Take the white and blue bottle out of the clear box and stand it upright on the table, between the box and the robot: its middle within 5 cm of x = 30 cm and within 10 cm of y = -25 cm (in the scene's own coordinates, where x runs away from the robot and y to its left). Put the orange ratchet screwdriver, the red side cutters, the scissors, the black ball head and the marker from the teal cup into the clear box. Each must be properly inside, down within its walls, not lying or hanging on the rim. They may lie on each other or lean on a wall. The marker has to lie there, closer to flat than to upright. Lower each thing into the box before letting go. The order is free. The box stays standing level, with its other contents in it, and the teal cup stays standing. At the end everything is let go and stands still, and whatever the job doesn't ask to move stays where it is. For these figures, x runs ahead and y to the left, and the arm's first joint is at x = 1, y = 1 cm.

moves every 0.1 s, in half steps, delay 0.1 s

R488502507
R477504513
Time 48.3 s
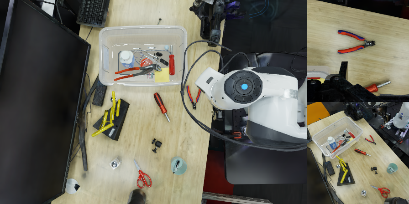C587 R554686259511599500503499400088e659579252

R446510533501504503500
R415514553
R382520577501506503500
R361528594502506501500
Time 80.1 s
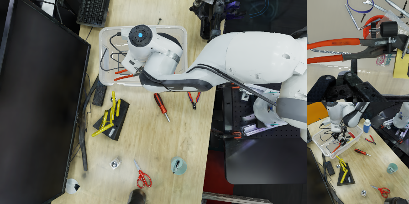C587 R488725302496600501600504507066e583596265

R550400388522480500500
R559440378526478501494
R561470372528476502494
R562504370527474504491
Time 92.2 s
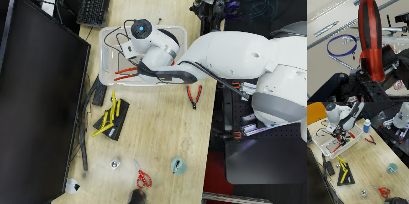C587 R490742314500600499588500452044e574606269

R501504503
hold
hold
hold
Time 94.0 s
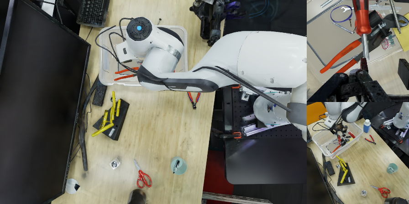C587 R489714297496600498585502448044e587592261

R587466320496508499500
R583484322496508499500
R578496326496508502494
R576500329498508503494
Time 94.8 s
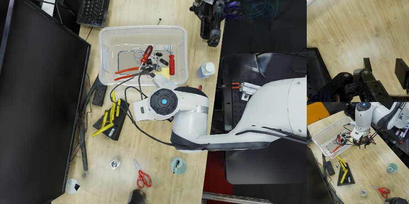C587 R503713245495600493581500441036e603582249

R568516336494510505500
R566516337494510505500
R565516338494510505500
R565516338492510504500
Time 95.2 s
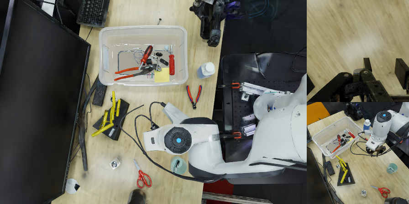C587 R510717219492599492578501437036e605581244

R561518343493510503500
R556522347493510503500
R547524367496508502500
R538528388496508502500
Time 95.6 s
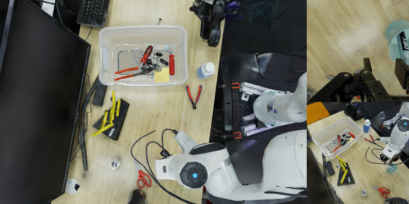C587 R519719190489599488575500433036e606581238

R524524422
R514520447
R504512473
R499508487
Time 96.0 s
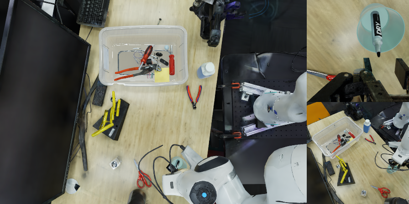C587 R522721180489598487573499432036e605583235

R498506496
R499506497
R501506498
R501506498
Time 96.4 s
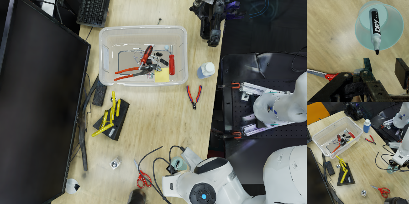C587 R522721179489598487573499432036e604583235

R501506498
R500504500
hold
hold
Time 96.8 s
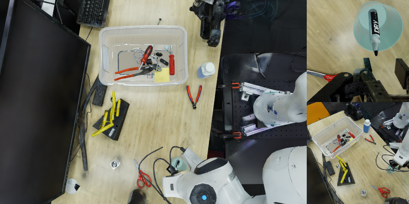C587 R522722179489598487573499432036e604583234

hold
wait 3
R497512498
R493526495
R495548494
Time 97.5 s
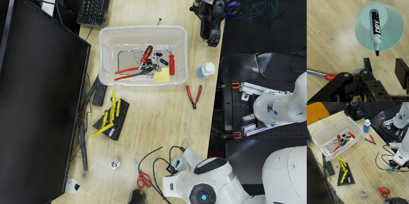C587 R522723179488598487573500432036e603584234

R496566495
R501566498
R502556501
R502538501
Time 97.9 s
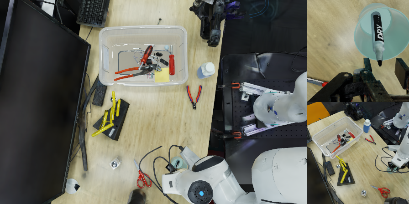C587 R522731179488598487573500432036e598586232

R500520500
R500506500
hold
hold
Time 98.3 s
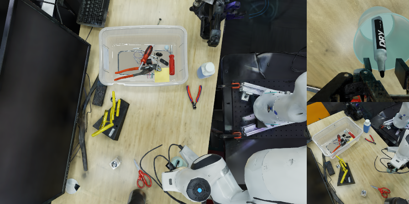C587 R522735179489599487573500432036e595589230

hold
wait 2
R502498501500502500464
R502498501500502500464
R502498501500500500464
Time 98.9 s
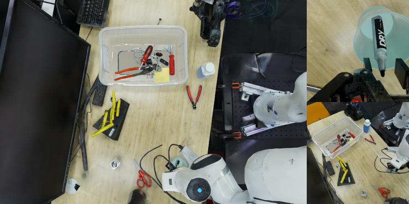C587 R522735179489599487573500431020e595589230

R502498501500500500480
R502498501500500500489
R502498501500500500489
R502498501500500500489
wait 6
R501486503
R502474501
R502436501
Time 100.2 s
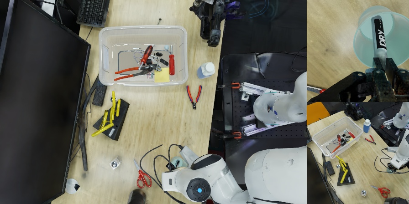C587 R522734179488598487573500431011e597588231

R503400502
R507376505
R509364504
R512388503
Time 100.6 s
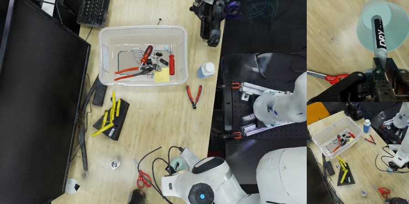C587 R521723178487598488573501432011e602584233

R513416502
R513456502
R513484499
R513500499497502493490
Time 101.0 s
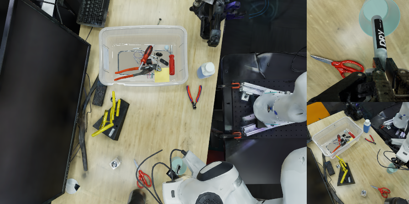C587 R521709179486598488573502432011e612580237

R513504499497502493490
R511502498496502495490
R511502498496502495490
R508502498
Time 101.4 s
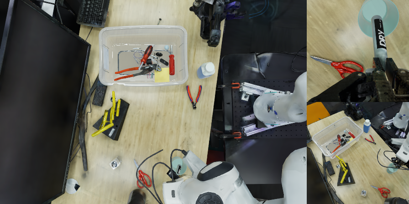C587 R521710179487598488573502431011e612580237

R507500500
hold
hold
hold
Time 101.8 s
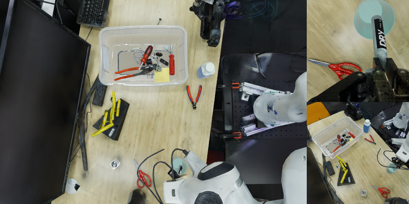C587 R522710179488598487572499431011e612580237

hold
hold
hold
hold
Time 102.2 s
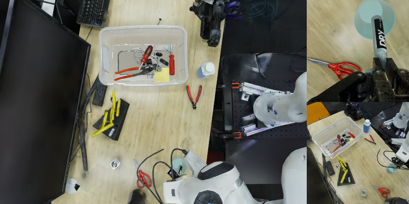C587 R522710179488598487573499431011e612580237

R495494514503498499490
R490492525
R477482559508494498490
R463474589511492498490
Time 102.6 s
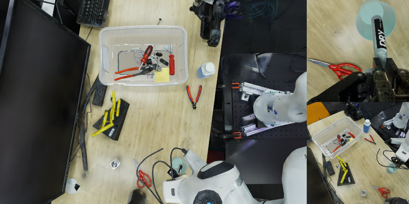C587 R522709181489599487573500432011e612579238

R449468620517488497490
R436464640519486496490
R428464652522484496490
R426466655525484495490
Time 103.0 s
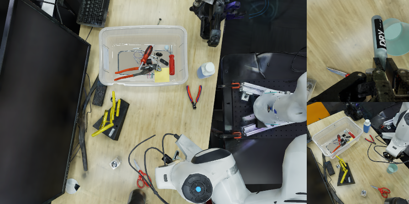C587 R516704201493600493578501437011e614578242

R423468656525482495490
R424470654525482495490
R421472654526482494490
R420476656526482494490
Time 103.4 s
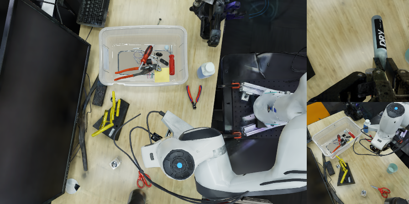C587 R509699221496600501582504443011e613578245

R416480658526482491490
R411486659526482491490
R409490661527484489490
R406492663528484490490
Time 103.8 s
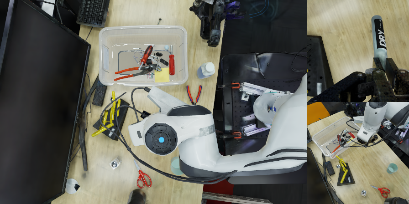C587 R501693244499600509587506451011e610579248

R406494663530484489490
R406494666528482488490
R405510668529482486490
R405524670529484486490
